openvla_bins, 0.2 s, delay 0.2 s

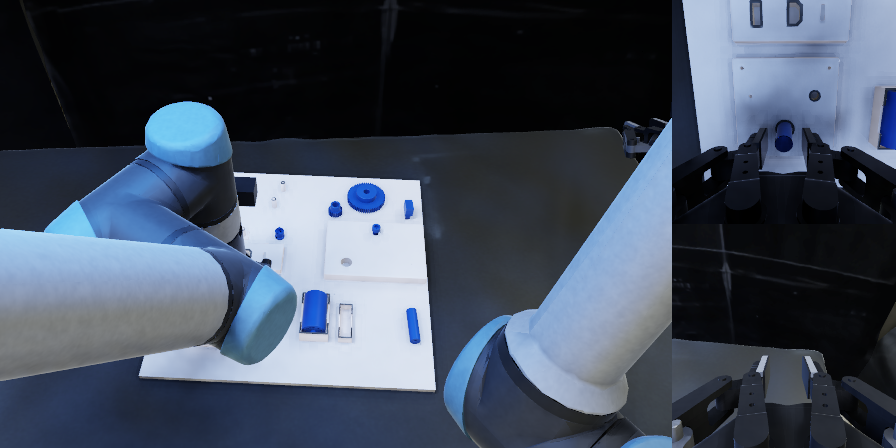R 448 -137 859, -5 -38 92, 99 -12 0, 30. L -147 103 777, -2 65 76, 100 4 0, 32. Camera 717, 2 -66 -75

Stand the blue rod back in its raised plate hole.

128 128 128 128 128 128 91 128 129 128 128 128 128 86
